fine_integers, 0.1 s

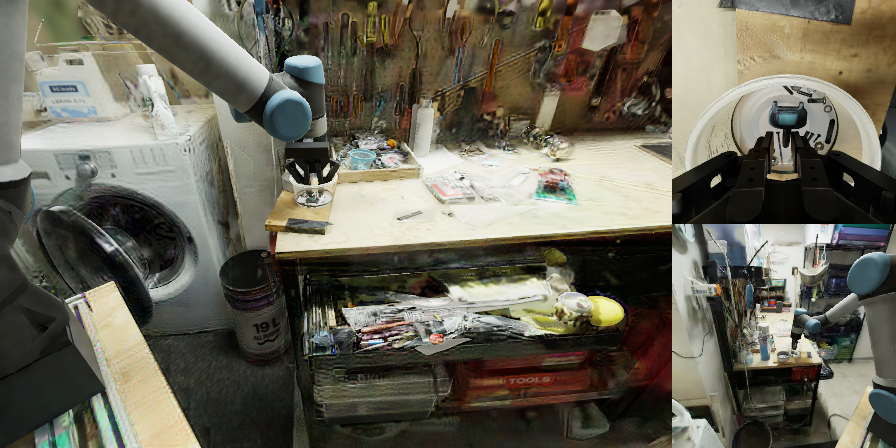R 610 8 45, 10 9 -99, -72 69 -1, 18. Camera 163 -582 414, 55 63 -54, 75 -67 -2
60965,832,4549,-11856,27746,693,1759

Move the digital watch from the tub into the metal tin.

60886,756,4538,-11839,27760,699,0
